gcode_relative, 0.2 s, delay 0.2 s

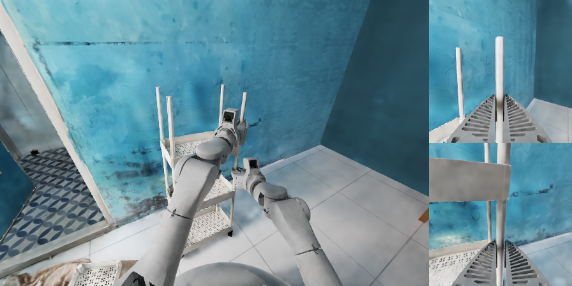R 681 -79 447, 89 21 -39, 21 -98 -5, 16. L 702 -94 688, 91 -39 -10, -40 -92 -4, 14. Base. Camera 39 26 989, 86 -1 -52, -2 -100 -2

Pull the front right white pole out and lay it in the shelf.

T1 G91 G1 X0.0 Y0.0 Z0.0 A0.0 B0.0 C0.0 S0.0
T2 G91 G1 X0.0 Y-2.2 Z13.7 A0.0 B-0.1 C-0.1 S0.0
